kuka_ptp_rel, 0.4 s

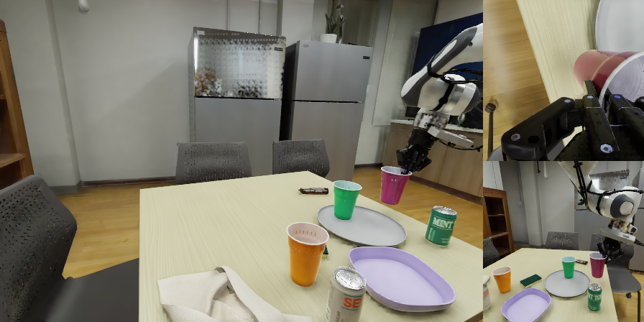R joints -40 47 2 -78 14 118 -33, 585 -401 150, 7 26 -96, 25 93 27, 8. Camera 94 444 403, 88 -39 -26, -40 -92 3

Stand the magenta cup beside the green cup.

PTP_REL {A1 1.07, A2 -6.18, A3 0.41, A4 -9.78, A5 -0.05, A6 3.60, A7 0.96}
GRIP(7.3)
